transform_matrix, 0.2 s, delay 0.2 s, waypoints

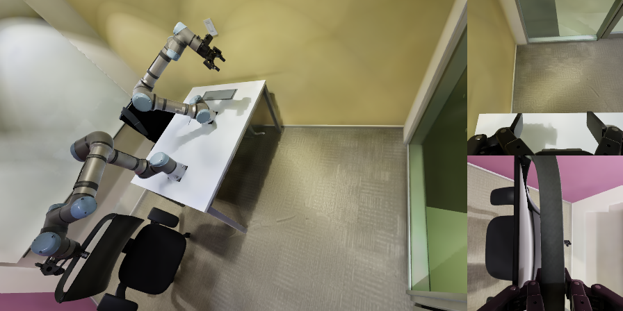R 76 -903 347, -57 -24 -79, -80 -6 60, 32. L 373 344 425, 49 2 -87, 1 -100 -1, 88. Camera 1159 -544 970, -56 37 -74, 82 38 -42
right matrix: 0.193 -0.800 -0.569 0.076 -0.969 -0.063 -0.240 -0.903 0.156 0.597 -0.787 0.347; gripper: 0.032
left matrix: 0.870 0.008 0.494 0.373 0.000 -1.000 0.016 0.344 0.494 -0.013 -0.869 0.425; gripper: 0.088

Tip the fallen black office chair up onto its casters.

right matrix: 0.190 -0.811 -0.554 0.046 -0.970 -0.069 -0.231 -0.907 0.149 0.581 -0.800 0.351
